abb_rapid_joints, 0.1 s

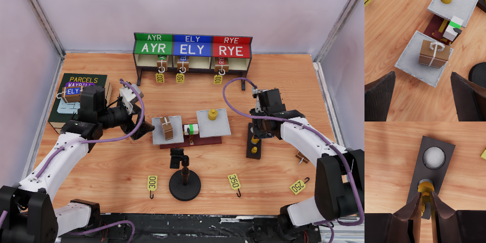R joints 14 85 50 -26 3 7, 314 -238 72, 49 5 -87, 12 -99 1, 13. L joints -11 68 44 -10 43 20, 300 144 185, 48 -78 -41, -83 -55 8, 74. Camera -164 16 965, 50 1 -86, 2 -100 0
T_ROB_R: MoveAbsJ [13.7,85.0,50.2,-26.4,2.8,6.6], vmax, fine, tool0;
T_ROB_R: g_MoveTo 12.5;
T_ROB_L: MoveAbsJ [-10.6,68.3,44.1,-10.4,42.8,20.2], vmax, fine, tool0;
T_ROB_L: g_MoveTo 73.7;

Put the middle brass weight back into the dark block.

T_ROB_R: MoveAbsJ [13.6,85.4,50.1,-26.4,2.9,6.8], vmax, fine, tool0;
T_ROB_R: g_MoveTo 0.0;
T_ROB_L: g_MoveTo 73.6;
